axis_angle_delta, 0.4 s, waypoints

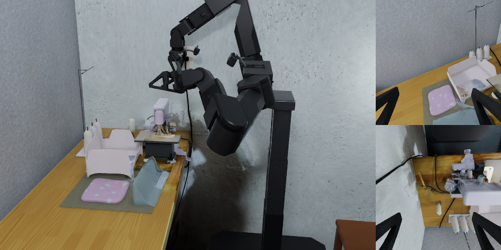R 366 -241 366, 0 1 -100, 1 100 1, 99. L 354 264 414, 95 -14 -27, -22 -92 -32, 99. Camera 40 1715 805, 13 -93 -34, -99 -14 0

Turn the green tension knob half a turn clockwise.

left position: -0.5 -12.1 -11.2; rotation: -0.05 -0.34 -0.94 16.1
